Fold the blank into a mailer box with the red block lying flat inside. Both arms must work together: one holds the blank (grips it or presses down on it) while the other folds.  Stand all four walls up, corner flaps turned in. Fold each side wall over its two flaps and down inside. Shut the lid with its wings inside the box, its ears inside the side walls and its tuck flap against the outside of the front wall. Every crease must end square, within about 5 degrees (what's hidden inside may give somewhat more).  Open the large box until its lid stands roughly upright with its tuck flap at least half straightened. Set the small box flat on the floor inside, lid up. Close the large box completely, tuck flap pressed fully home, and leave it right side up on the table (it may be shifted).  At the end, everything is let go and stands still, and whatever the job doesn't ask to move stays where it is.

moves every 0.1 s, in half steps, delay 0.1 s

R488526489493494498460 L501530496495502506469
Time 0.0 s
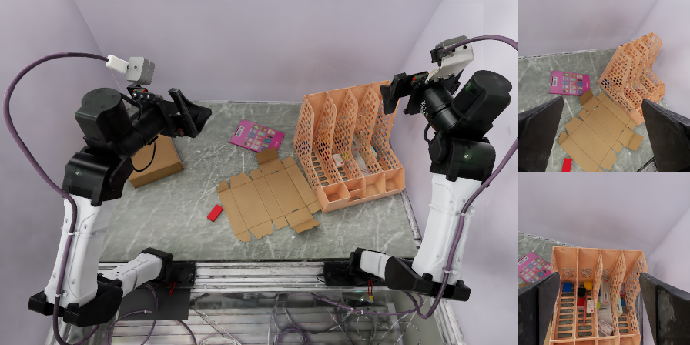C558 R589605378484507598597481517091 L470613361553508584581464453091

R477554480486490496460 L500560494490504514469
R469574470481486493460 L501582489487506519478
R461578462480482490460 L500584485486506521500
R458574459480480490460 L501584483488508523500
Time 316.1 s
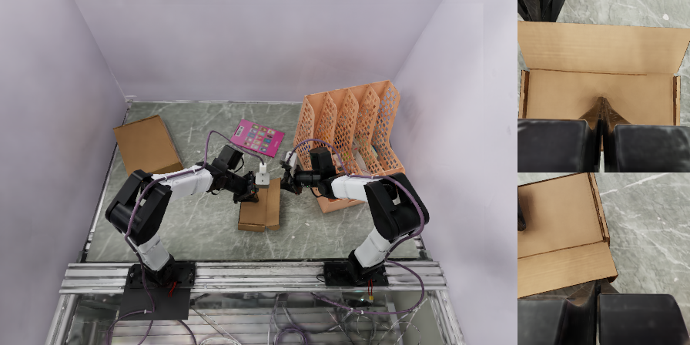C558 R526721372417549526531501595000 L510717353579560493493497400000

R502500506
R501502502502494499500
R501502502502494499500
R498502501500492500500
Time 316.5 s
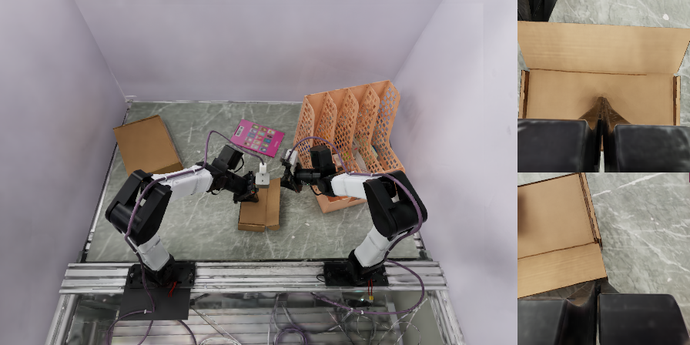C558 R527721374417549527532501595000 L510717353579560493493497400000

R499502498500492500500
R498500494500494500500
R499500490500494500500
R498500488501492502500
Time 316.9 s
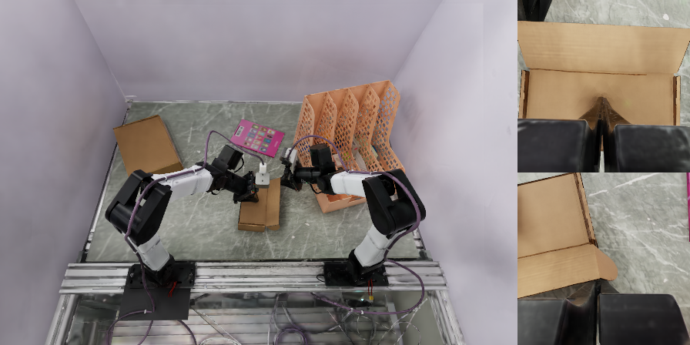C558 R527722375417549527532501595000 L510717353579560493493497400000

R496500489501492502500
R497500490501494502500
R499500492
R500500494
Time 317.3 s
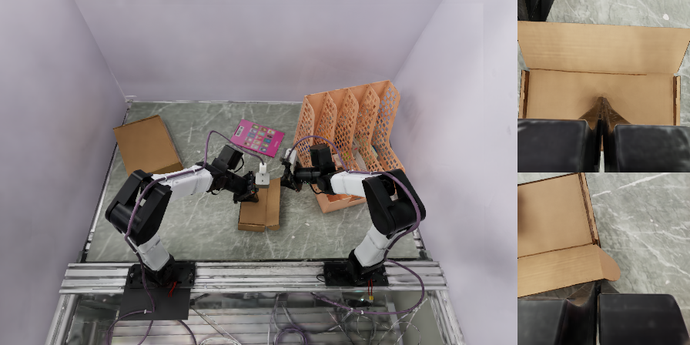C558 R527721374417549525530501596000 L510717353579560493493497400000

R501502496
R501502496
hold
hold
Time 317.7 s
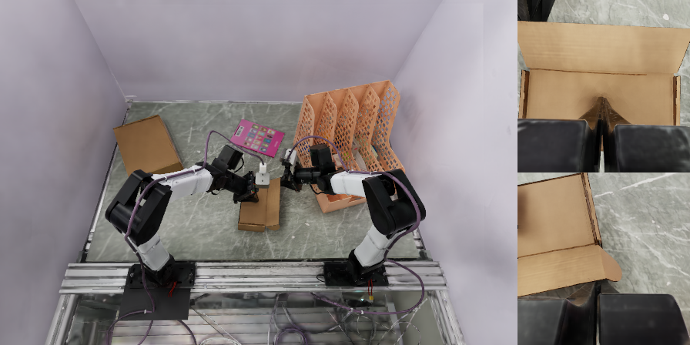C558 R526721374416549525529501596000 L510717353579560493493497400000

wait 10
R499496503
R501498502
hold
R508496499502498499500
R516494497
R522492495501496497500
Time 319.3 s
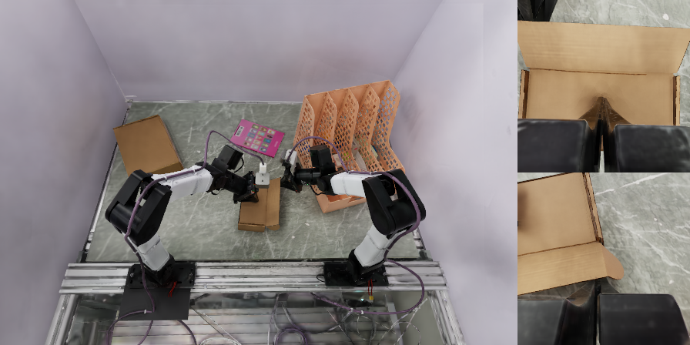C558 R527722374416549525529501596000 L510717353579560493493497400000

R517494493499494498500
R513496489499492498500
R513496488499492498500
R516494491499492498500
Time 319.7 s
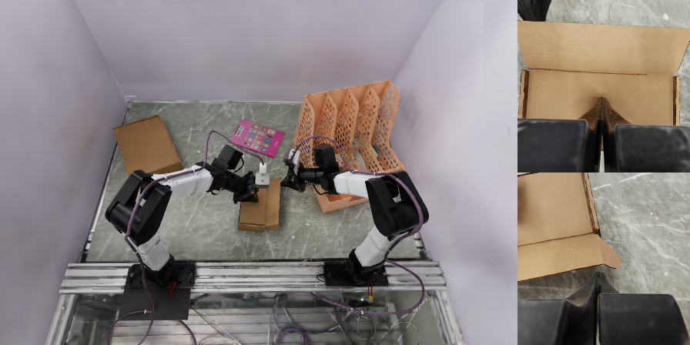C558 R530722373417550524528501596000 L510717353579560493493497400000

R516490491499492498500
R512492492499492498500
R505490494500492500500
R499490498502494499500
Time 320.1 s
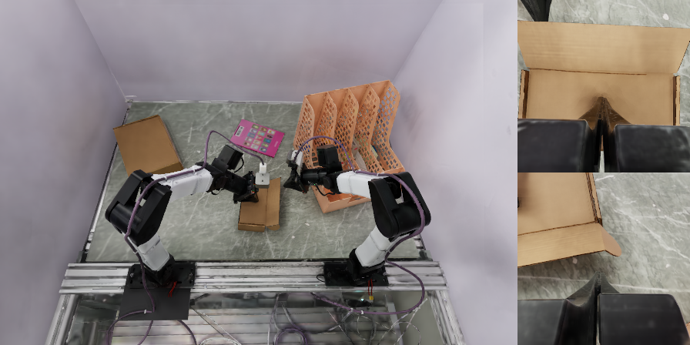C558 R532722372417551523527501596000 L510717353579560493493497400000

R496486501
R497486503
R497486503
R495486506
